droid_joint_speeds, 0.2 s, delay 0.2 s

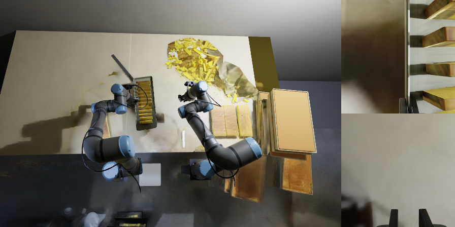R joints -67 -94 -112 -55 104 24, 508 -179 188, 7 27 -96, 0 -96 -27, 25. L joints -81 -102 -116 -54 75 4, 519 195 93, 4 -28 -96, 9 -96 28, 5. Camera -4 1 1566, 28 -6 -96, -2 -100 6

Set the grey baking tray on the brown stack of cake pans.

[0.01, -0.13, 0.05, 0.03, 0.06, 0.00, 0.72, -0.11, -0.06, 0.03, 0.04, 0.00, -0.04, 1.00]
